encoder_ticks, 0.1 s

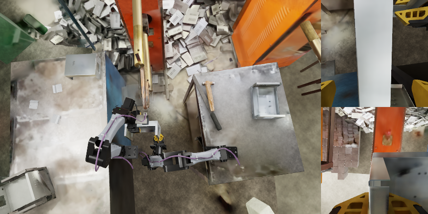R joints 98 152 91 -56 70 -67, 107 73 -63, 95 -3 -31, 1 100 -8, 11. L joints -17 81 42 -52 22 72, 177 192 42, -13 -35 -93, -99 0 14, 78. Camera 23 -6 1257, 21 5 -98, 0 -100 -5
3160,3778,3084,1413,2843,1291,11,1855,2974,2531,1453,2298,2863,78

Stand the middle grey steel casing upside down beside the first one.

3160,3778,3084,1413,2842,1291,0,1846,2995,2493,1518,2302,2849,80
